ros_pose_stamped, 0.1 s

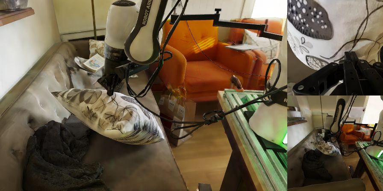R 541 -182 362, 24 -14 -96, 54 84 1, 6. Camera 331 483 736, 10 -86 -49, -99 -11 0
pose: {position: {x: 0.5414, y: -0.1821, z: 0.3623}, orientation: {x: 0.280, y: 0.950, z: -0.034, w: 0.135}}
gripper: {position: 0.0063}

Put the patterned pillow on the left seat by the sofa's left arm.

pose: {position: {x: 0.5173, y: -0.1458, z: 0.3782}, orientation: {x: 0.281, y: 0.950, z: -0.034, w: 0.127}}
gripper: {position: 0.0000}
